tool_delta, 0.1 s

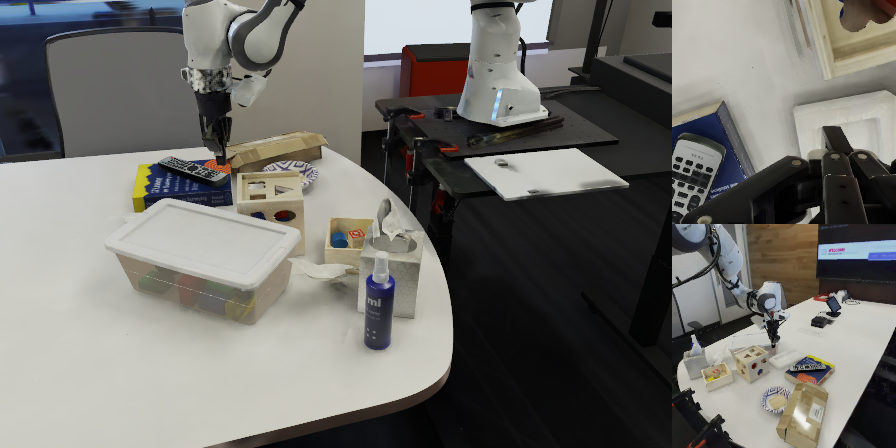R -251 613 1289, 4 100 -2, -17 -1 -99, 0. Camera 786, 0 52 86, 100 -1 0

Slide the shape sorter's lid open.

R572549475501496473501
